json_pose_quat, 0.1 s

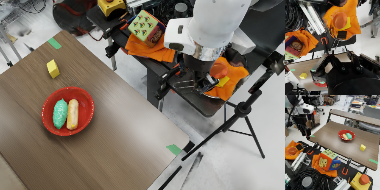R 324 218 91, 1 -5 -100, 20 98 -5, 56. Camera 639 383 686, -29 -33 -90, -73 68 -2
{"arm": {"position": [0.324, 0.218, 0.091], "rotation": [0.005, 0.100, 0.995, -0.025], "gripper": 0.056}}

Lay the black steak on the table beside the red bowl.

{"arm": {"position": [0.286, 0.232, 0.101], "rotation": [0.005, 0.117, 0.993, 0.011]}}
